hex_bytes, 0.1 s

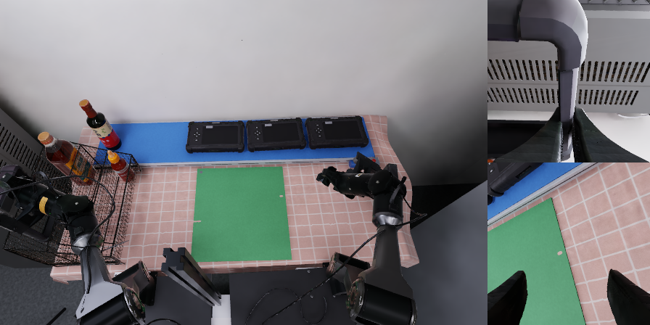R 238 764 388, -34 82 47, 84 49 -24, 59. L -585 607 312, -92 3 38, -2 -100 2, 5. Camera 965, -2 86 51, 100 2 0

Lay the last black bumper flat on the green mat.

800800800800800800653800800800800800800FFF
